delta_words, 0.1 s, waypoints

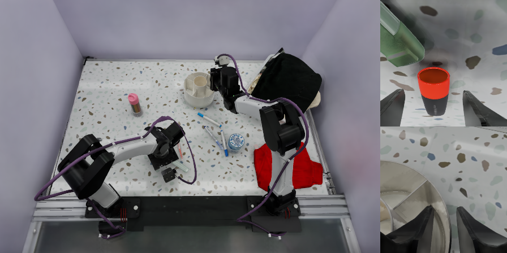R 130 837 701, -25 32 91, 96 -1 26, 23. L -107 917 380, -3 99 17, -88 5 -47, 50. Camera 945, 2 88 47, 100 -3 0

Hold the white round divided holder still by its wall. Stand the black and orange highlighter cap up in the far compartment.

R right 2 down 14 away 2 tipnear 1 close 1 L left 2 down 20 near 3 tipnear 3 tipleft 3 close 1
